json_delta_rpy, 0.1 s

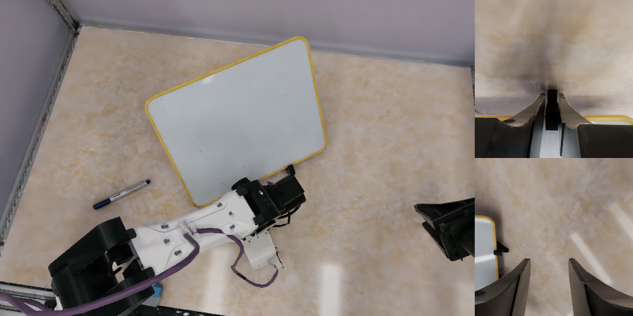R 298 -350 124, 65 7 -75, -59 -58 -56, 45. L 300 31 18, 14 10 -98, -54 84 1, 13. Camera 152 6 757, 32 5 -95, 13 -99 -1

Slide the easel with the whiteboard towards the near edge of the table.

{"left": {"position": {"x": -11.0, "y": -3.8, "z": 0.2}, "rotation": {"roll": 0.0, "pitch": 0.0, "yaw": -0.4}, "grip": 0.01}}
